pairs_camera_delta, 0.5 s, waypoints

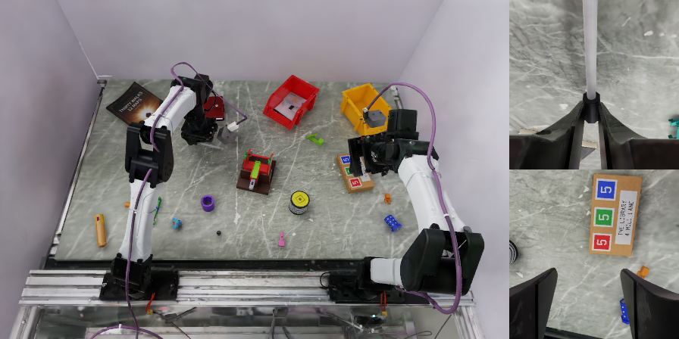R 308 -11 956, -18 -5 98, 96 -22 17, 71. L -204 -95 1122, 4 53 85, -24 83 -51, 15. Camera 953, 3 -52 -85

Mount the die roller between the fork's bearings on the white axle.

R: position x=+0 y=+0 z=+0 rotation rx=-0.1 ry=+0.1 rz=+0.0 grip=-1 | L: position x=+1 y=+32 z=-15 rotation rx=+0.1 ry=-7.0 rz=-13.0 grip=-15
